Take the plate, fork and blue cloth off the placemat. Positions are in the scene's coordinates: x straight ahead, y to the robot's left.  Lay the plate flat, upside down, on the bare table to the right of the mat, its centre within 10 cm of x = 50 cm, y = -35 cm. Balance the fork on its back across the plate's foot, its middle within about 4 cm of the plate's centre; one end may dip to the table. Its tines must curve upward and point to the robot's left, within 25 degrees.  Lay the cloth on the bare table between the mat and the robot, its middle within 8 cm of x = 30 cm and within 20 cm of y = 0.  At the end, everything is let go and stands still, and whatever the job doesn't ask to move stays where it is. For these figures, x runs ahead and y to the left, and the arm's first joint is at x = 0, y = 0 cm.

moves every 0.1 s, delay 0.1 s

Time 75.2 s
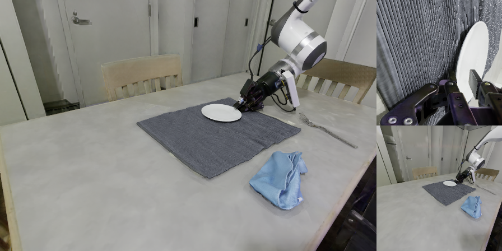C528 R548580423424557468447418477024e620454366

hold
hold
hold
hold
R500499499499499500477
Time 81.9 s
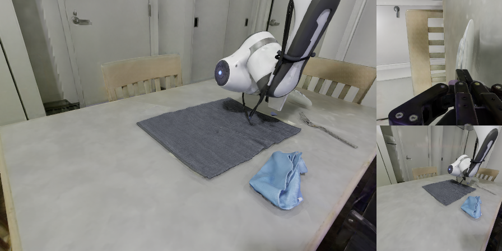C528 R598563439582526551477597489004e574452336

R500508495496500500497
R500506496497500501497
R501503498
R501502498
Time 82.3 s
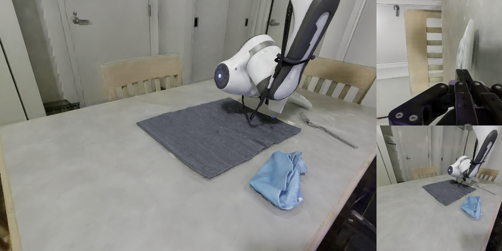C528 R598565439582526551478597487004e573453337

R502502498
R501502498
R501501498
R500501498
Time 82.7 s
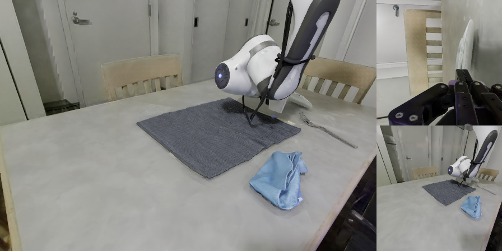C528 R598565439582526551478597486004e573453337

R500501498
R500501498
R500501498
R500501497
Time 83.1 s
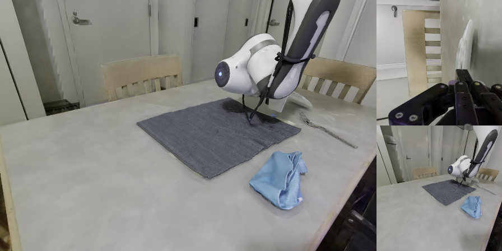C528 R598565439582527550477596486004e574453337

R500501498
R500500498
hold
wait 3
R500499500500500499514
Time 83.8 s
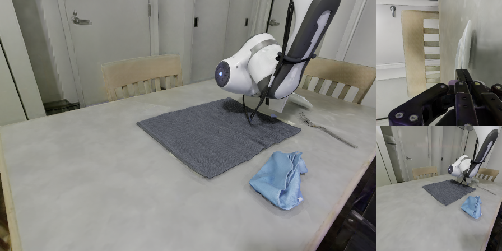C528 R598566438582528550476596485004e574453337

R500499500500500499507
R500499500500500499505
R501498501
R501498502
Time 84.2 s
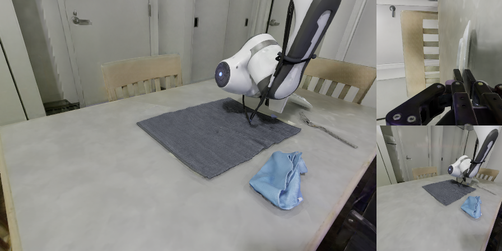C528 R598566438582528550476596485010e574453337

R501498502
R501498502
R501498502
R500498502
R500498501
R500498501
R500506502
R500514502
R501521502499500502506
R502528503498500505506
R501533505495500511508
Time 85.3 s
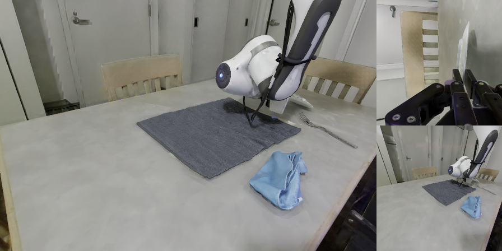C528 R599567437582529550476596484014e574453338

R501534506493501515500
R502530505492501517500
R501524503491501517500
R494516498490500518500
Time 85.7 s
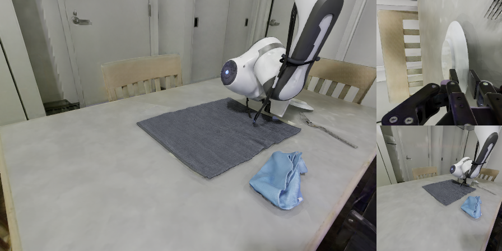C528 R600576439578541547465591478020e577453341

R488510492489500519500
R481500485489500519511
R477491480489500519511
R473481477489500520525
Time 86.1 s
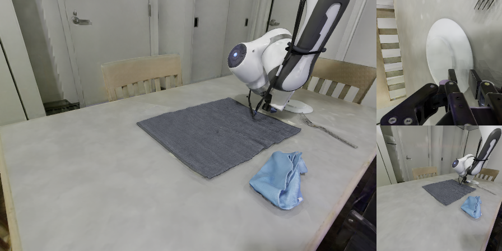C528 R598578440570557542451582470027e583448343

R472475474488500520517
R480481478491499515516
R489490483494499510507
R495500486496499506500
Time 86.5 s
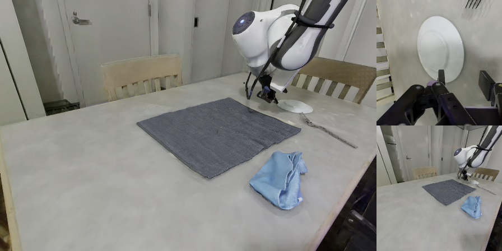C528 R591570436561571537440571463049e591438341

R497508488497500504500
R497511490498500503500
R496510492498500503500
R497508494
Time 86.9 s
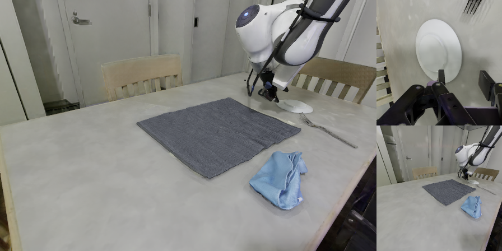C528 R590570434559573535438568462049e593436340

R499504498
hold
hold
hold
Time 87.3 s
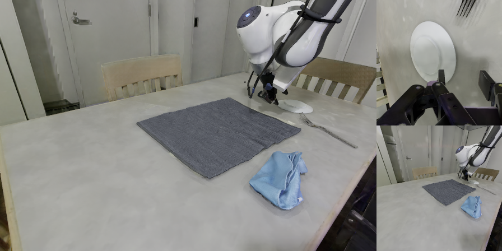C528 R590571433557574534437567461049e593436340

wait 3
R507495489497500506505
R515490478494500511505
R518487475493500512500
R524481468492500514505
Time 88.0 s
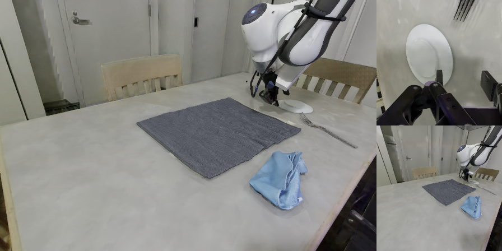C528 R591571431553579532433562459053e596434339

R525478462490500517505
R520481465492500514500
R521480462491499515505
R521480459491499516505
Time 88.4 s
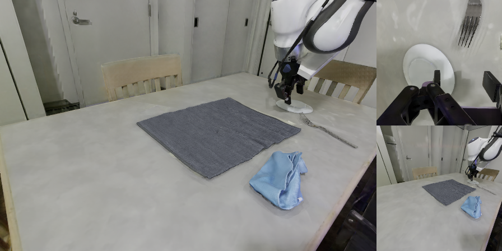C528 R598567424541588524425547455059e607425335

R517484463492499514500
R520482462492499515505
R521482460491499516505
R518484465492499514500
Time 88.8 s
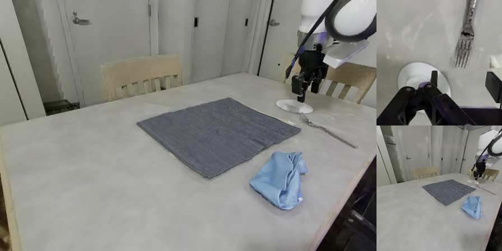C528 R604563415526595515419531451067e617419328

R517484467493499513500
R514486470494499511500
R511488472495499510500
R508491478496499507500
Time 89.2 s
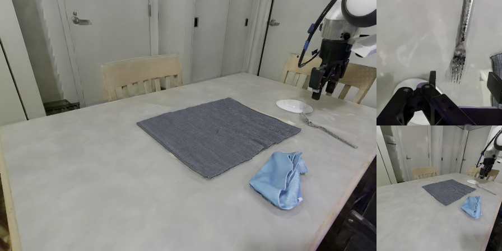C528 R610559407513599507415515449069e624414321

R506493481497500506505
R505494483496500505505
R505495483496500505500
R505495485496500504500
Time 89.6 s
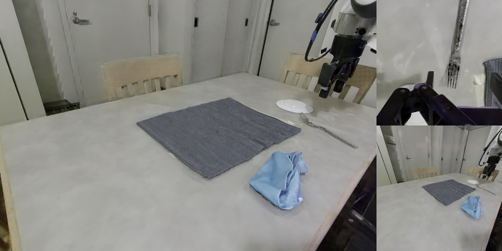C528 R612557403506600505415508448074e627413316

R506495485496500503500
R506495485496500503500
R505495486496500502500
R505496487496500502500
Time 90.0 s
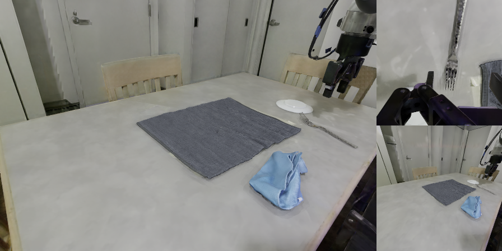C528 R613556401502600504415504448074e628412314

R505496487496500502500
R505497489496500502500
R504497490496500501500
R503498491497500500500
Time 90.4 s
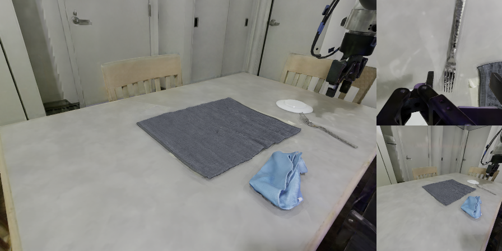C528 R614555400500600502415501448074e629412313

R502498492
R502499492
R502499492
R501499494
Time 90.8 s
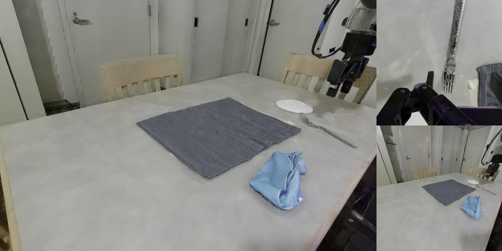C528 R615555399500600501415501448074e629412312

R501498496
R500499498
hold
hold
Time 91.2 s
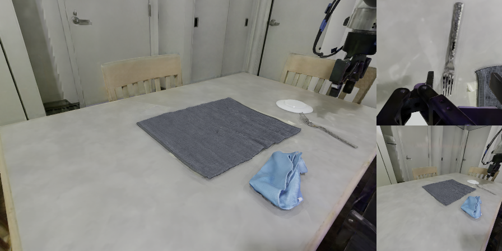C528 R615554398500600500414500448074e630411311

hold
hold
hold
hold
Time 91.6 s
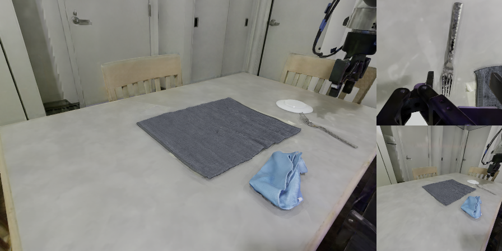C528 R615554398500600500415500448074e630411311

hold
R501513501500502500486
R501526502500503500486
R501538503500505500473
R500547506501506500483
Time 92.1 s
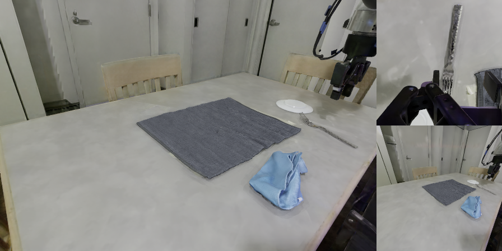C528 R615557397500600499414500449060e629412313

R499551507501506500468
R499550508501506500477
R498540509501505500487
R497534510502503500490
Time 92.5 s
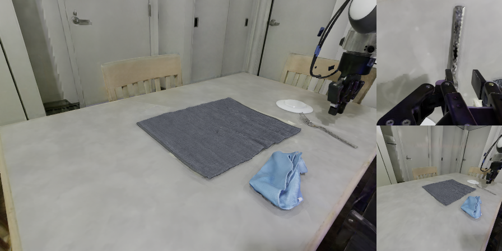C528 R616569396500600498412500453029e625415323

R496529512502502501495
R496526512502502501495
R497524512
R499521512
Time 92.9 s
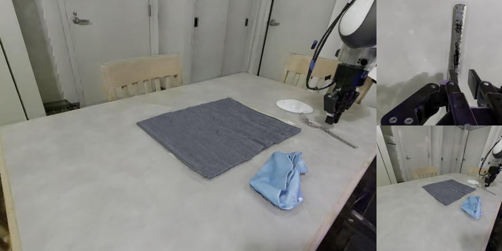C528 R616575396501600498411500455022e622418329

R499519511
R499517511
R499516510
R499515510
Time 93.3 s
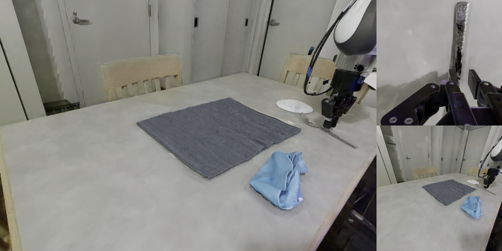C528 R616579396501600498411500455022e620420333

R499514510
R499513510
R499512509
R499511509
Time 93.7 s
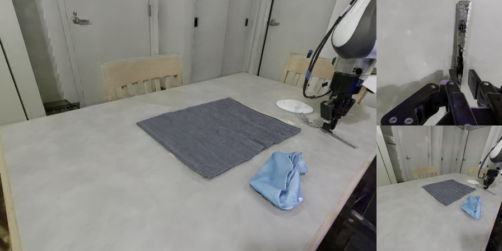C528 R616581396501600498411500455022e620421335

R498509509
R498508509
R498507509
R498507509
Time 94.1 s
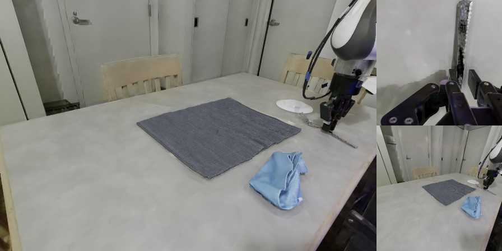C528 R616582396501600498411500455022e620422336

R499507507
R500506505
R500504503
hold
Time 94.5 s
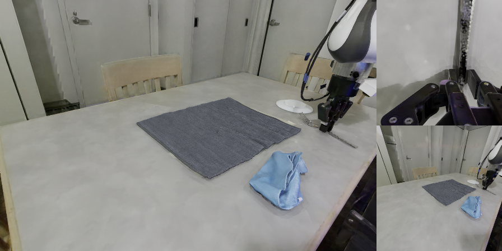C528 R615583398500600500410500456022e620423337

hold
R500498500
R500497499
R500498499
R500498499
R500498499
R500498499
R500498499
R500498499
R500498499
R500498499
R500498499
R500498498
R500499498
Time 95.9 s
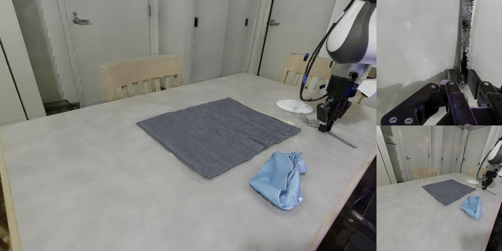C528 R615584399500600500410500456022e620424338

R500499497
R501500497
R501500497
R500500498
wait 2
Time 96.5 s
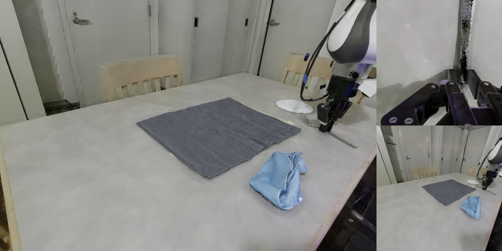C528 R615584399500600500410500456022e620423338

hold
R500500500500500500479
R500500500500500500479
R500500500500500500482
R500500500500500500492
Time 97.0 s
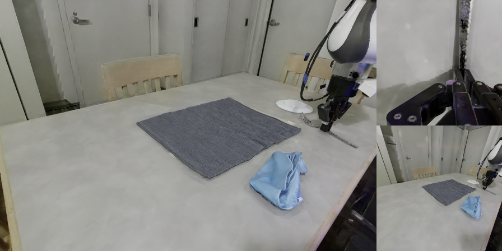C528 R615583399500600500410500456008e620423338

R500500500500500500493
R500500500500500500493
R500500500500500500493
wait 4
R500478505
R500456510
R500456514500491500493
R499463517500483500493
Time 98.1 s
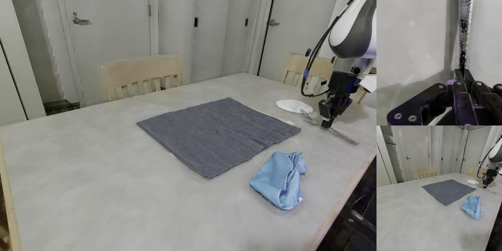C528 R615579400500600500411500455007e620421335

R500478518500477500493
R503491521499474499493
R505499525499473499493
R505503529498472499493
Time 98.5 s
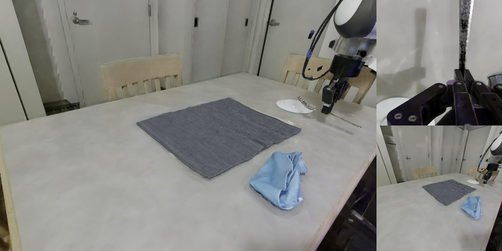C528 R614570404498600502422499437007e623418329

R504506532498471499493
R504508534498471499493
R503510536498471499493
R503510536499471499493
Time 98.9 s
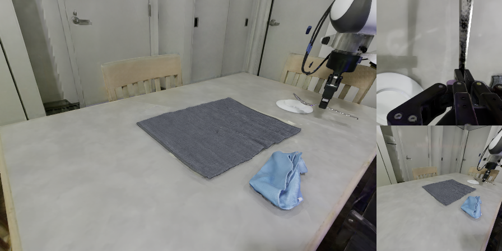C528 R615569411496600501444499417007e624419331

R503511536499471499493
R503511536499472499493
R503510536498472499493
R502510536498472499493
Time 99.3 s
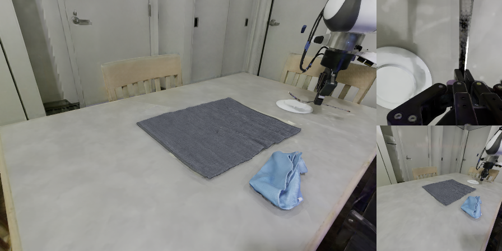C528 R615569420496600501469500405007e625422336

R502510536498471499493
R502510536499471499493
R503511536499471499493
R503511536499472499493
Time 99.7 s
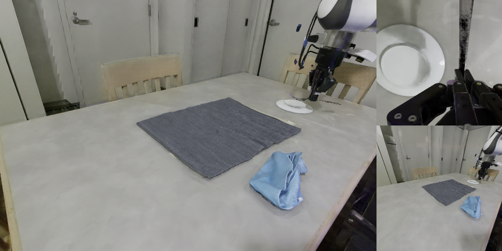C528 R615569428495600500498500400007e626425341

R503511536498472499493
R503511536498472499493
R502511537498472499493
R502511537499471500493
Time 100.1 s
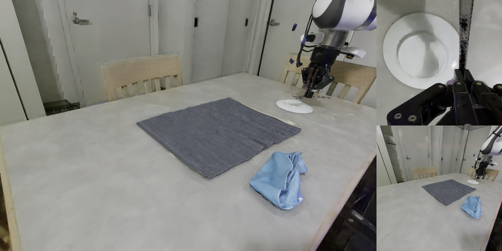C528 R615569436495600499526501404007e627428346

R502512536499471500493
R503513535499472500493
R504516532499475499493
R503519530499478499493
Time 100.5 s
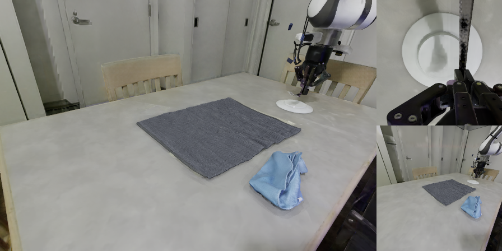C528 R615569444495600499553501415007e629433351

R502518523498485499493
R502520517498491499493
R502521513498496499493
R503521511
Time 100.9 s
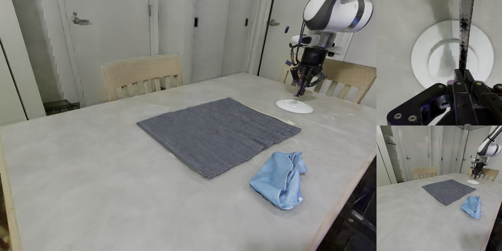C528 R615572448495600498565501424007e630437355

R503518509
R503517509
R503517509
R503516508
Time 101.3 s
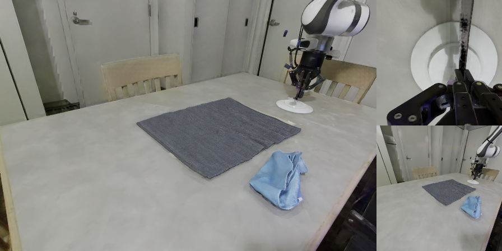C528 R615575449495600497565501424007e630439357

R503516508
R503515508
R503515509
R503513510501499499523
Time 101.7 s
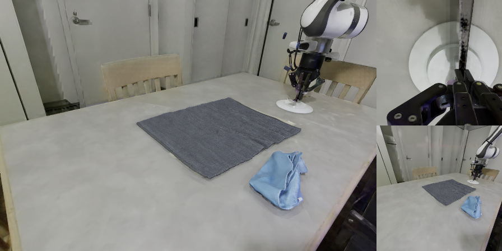C528 R615576448495600496565500424007e630440357

R503512510501499499523
R503511510501499499522
R503511510501499499512
R502511510
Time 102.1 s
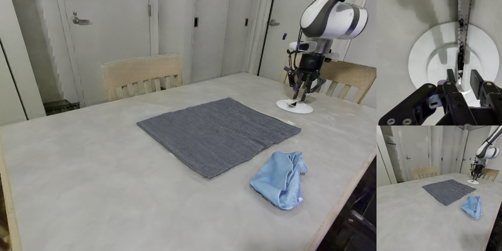C528 R615577448495600496566500425029e630440358

R502511509
R502510508
R501508507
R500505505
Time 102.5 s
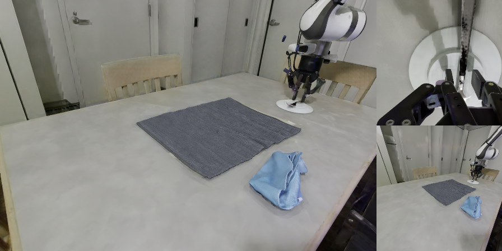C528 R615579450496600496567500426031e631442359

R499501503
R498499500
R499497499
R500497498
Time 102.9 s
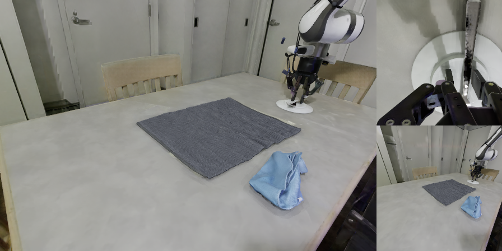C528 R615580451496600497566500425031e631443360

R501498498
R501498498
R501498498
R501498498
R501498498
R501498498
R501498498
R501498498
R501499497
R501499497
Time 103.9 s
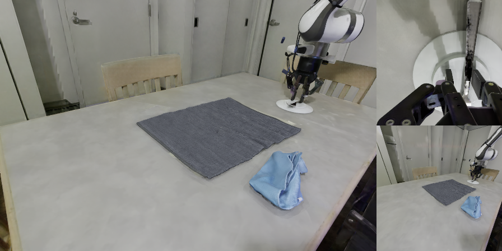C528 R615580451496600497566500425031e631443360

R501500497
R501500497
R501500498
hold
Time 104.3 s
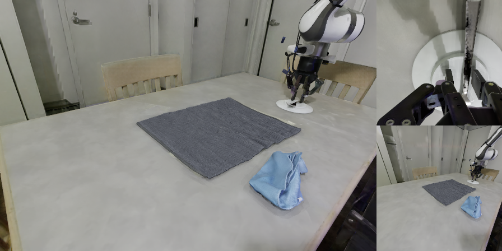C528 R615580451496600497566500425031e631443360

hold
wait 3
R499480500
R499459500
R499448499500500500515
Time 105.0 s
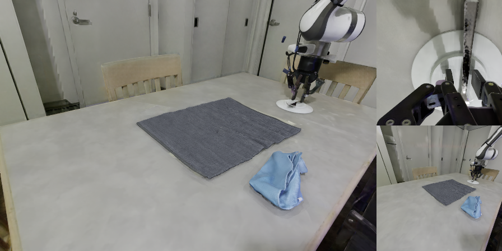C528 R616578451496600497566501425031e631442359

R499444496498500500515
R498448493498500501527
R497453492497501501518
R496457491497501502530
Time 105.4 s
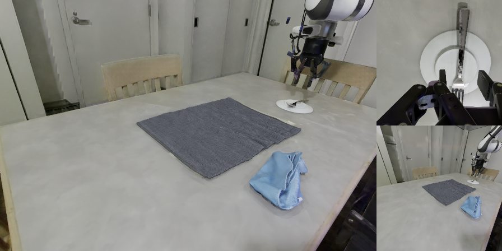C528 R616562453498600499566501425049e631435353

R495458492497501502523
R494471493497501503514
R493483494497501503505
R493494494497501503500
